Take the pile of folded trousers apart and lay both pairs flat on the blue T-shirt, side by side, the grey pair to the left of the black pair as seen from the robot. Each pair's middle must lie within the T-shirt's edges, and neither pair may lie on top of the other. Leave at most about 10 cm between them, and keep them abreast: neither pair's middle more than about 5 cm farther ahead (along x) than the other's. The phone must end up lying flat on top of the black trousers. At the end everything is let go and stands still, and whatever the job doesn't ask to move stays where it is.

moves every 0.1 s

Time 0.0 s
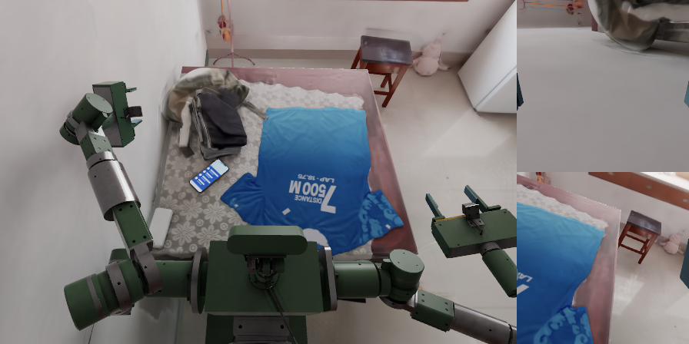C561 R622662328497535594595473513086e687686241 L411661396502560580503580440086e456613269

R494506510500499497500 L511508496502497496500
R488510519501499493500 L521515492503494492500
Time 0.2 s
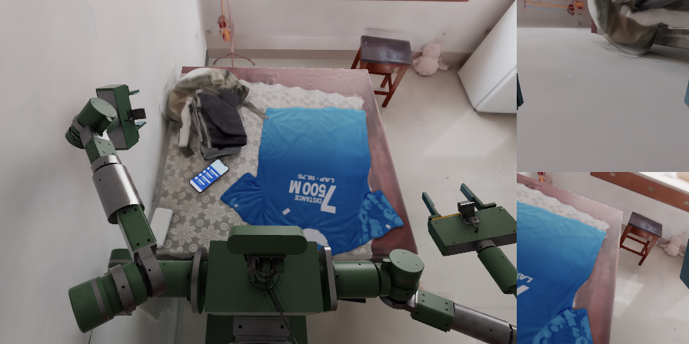C561 R620663331497535594594470514086e687685241 L414664395503560580508580440086e458614267

R481517531501498489500 L534523487505491488500e517515469
R475523541501498487500 L543530483507488485500e521521460
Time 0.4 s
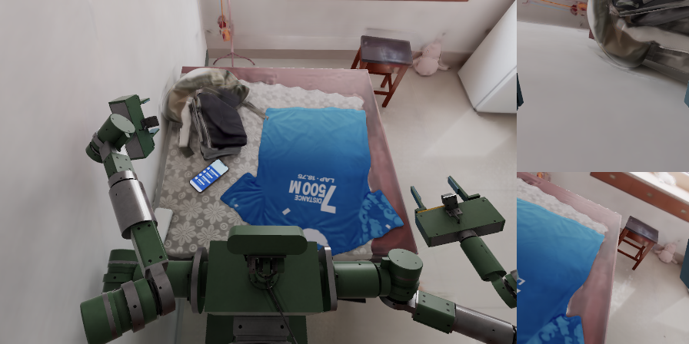C561 R615667339498534594591462516086e684678240 L423670392503556583521581445086e462618261

R473526545500498486500 L547532483506488478500
R473526546500497485500 L546533486504488472500
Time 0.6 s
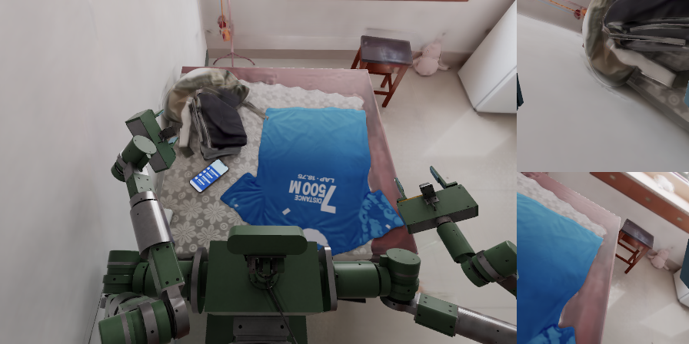C561 R609673349500533594587453517086e679664239 L434677389506553585541576450086e467622254

R472527546500497484500 L538529492501490469500
R471528546500497484500 L530524497499492466500e461476495
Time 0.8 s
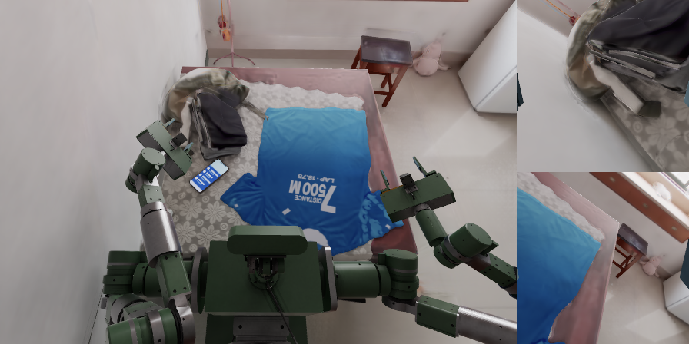C561 R603678359501532595581444518086e668645242 L442683387512550586561564454086e465622252

R471529546500496483500 L523518500497492464500e440463503
R471529546500496483500 L519515501496492463500
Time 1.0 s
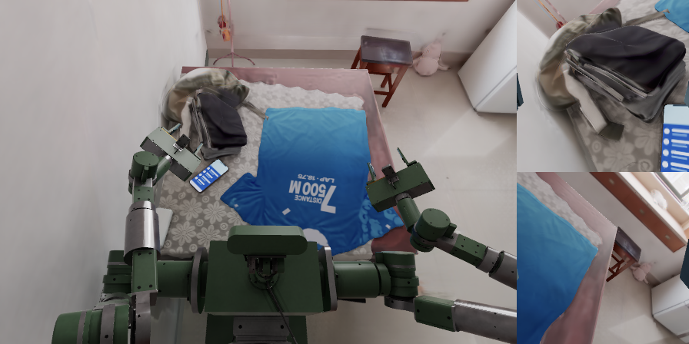C561 R597684369503531595574435519086e653625253 L447687387521548585579543456086e454615253

R469529546501494483500 L515511501496490464500
R467529546501492484500 L514508500495489465500e469484514
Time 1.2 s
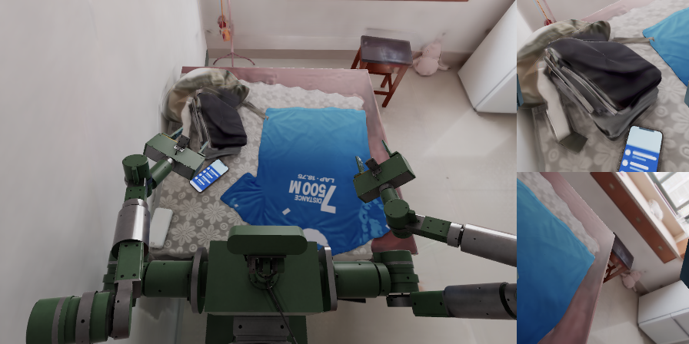C561 R591689379502529596565427521086e637611273 L451689388527544586591519462086e448611257

R465529545502490485500 L513505501494488466500e472487512
R464529544503489486500e451494596 L512504500493486466500
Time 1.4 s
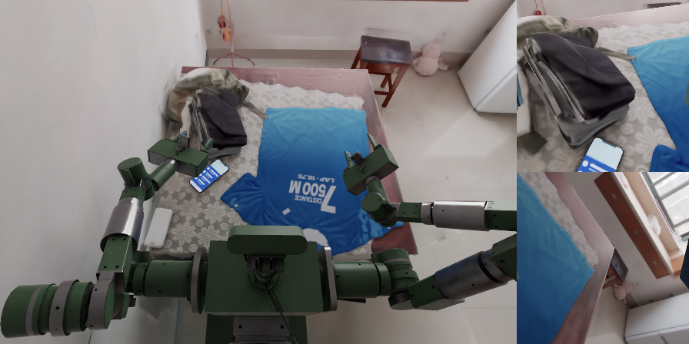C561 R583695389498526596555420523086e627608294 L454689388530540586595492470086e442609260

R462529543503488488500 L512502500493486467500
R462528542504486489500 L512502500493486467500
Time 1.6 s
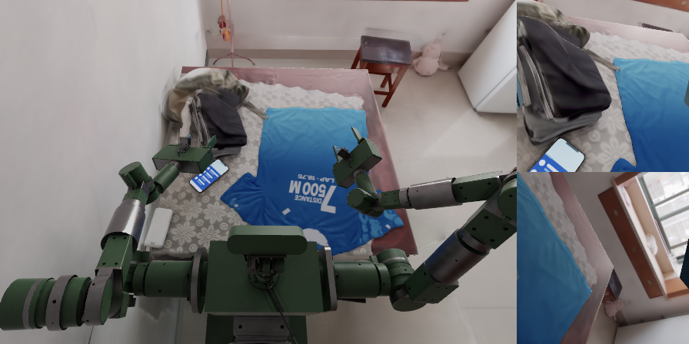C561 R575700399491524597545414525086e619610312 L457690388531537588592467481086e442608261

R460526541505483490500 L511502500493485468500
R459526541505481490500 L511501499493485468500
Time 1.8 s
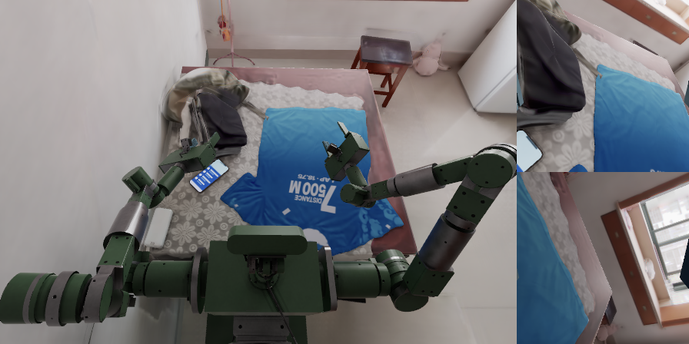C561 R567705408480520596535410526086e616615326 L460689388531534589582443493086e441608262

R459525540506479491500 L511500499492485468500e494498502
R458525539507477492500e514537550 L510500499492485468500e494498501
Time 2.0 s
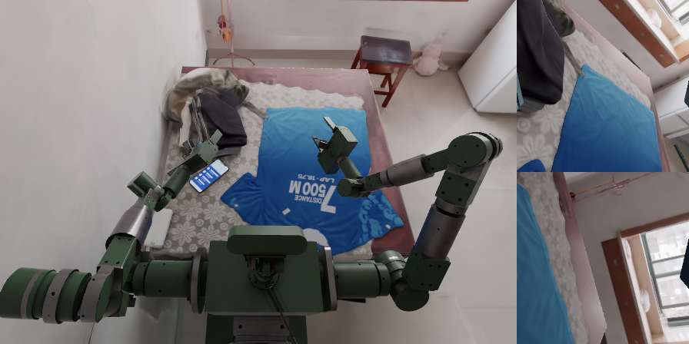C561 R558709417465517592524407526086e618622337 L463689388529531590566425505086e441608262

R456524538507474494500e523541545 L509500499492483469500
R456523536507472495500 L508501500491482470500
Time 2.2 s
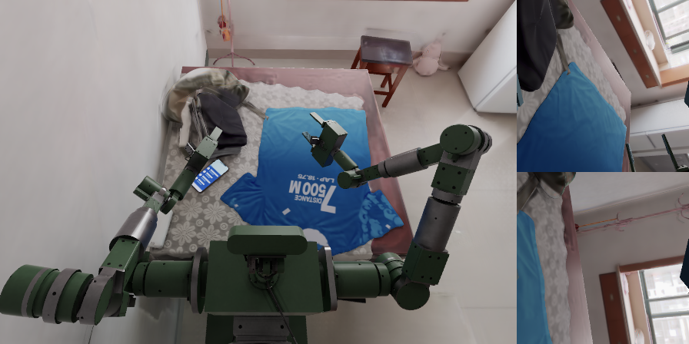C561 R550713423452514587517405525086e621629344 L465689388526531591549414515086e441608261

R455522535508471495500 L508501500491482470500
R454521535508469495500 L506500501490481471500
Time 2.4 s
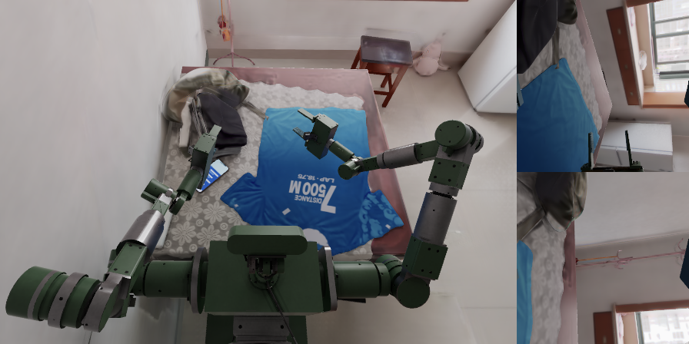C561 R538718433430511571506402521086e628642354 L467689388519533593519406529086e443609259

R456521532507470495500 L504500501489480472500
R476514519505483497500e515542520 L501501500494488485500
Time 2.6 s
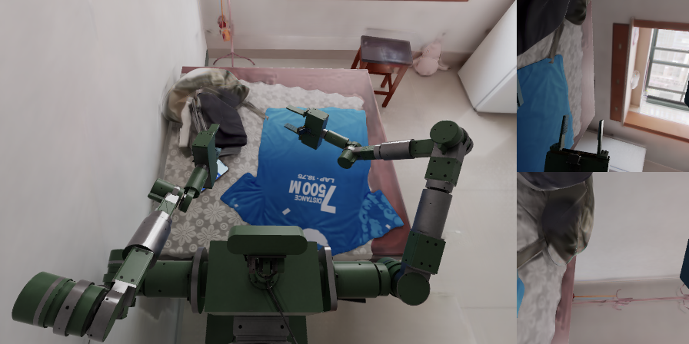C561 R531722440419511557499402517086e632653360 L468689388514536592498407536086e445610257

R477511516505484498500e501536519 L501501501494488486500
R478511515503485498500 L501501501494490488500
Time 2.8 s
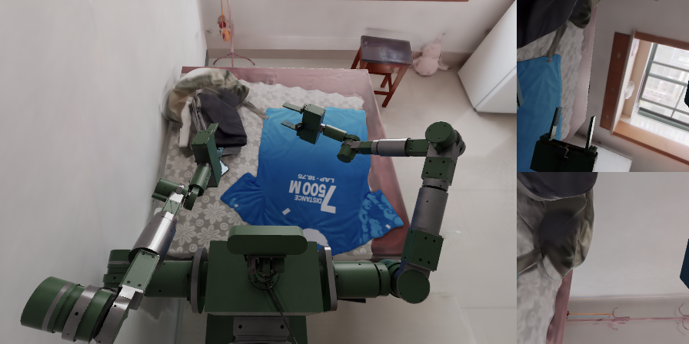C561 R527723444413510548497401514086e632660364 L469689389510539592486409540086e448611255

R471516518506481495500 L500501501492487486500
R461517526507474496500 L499501502488479478500
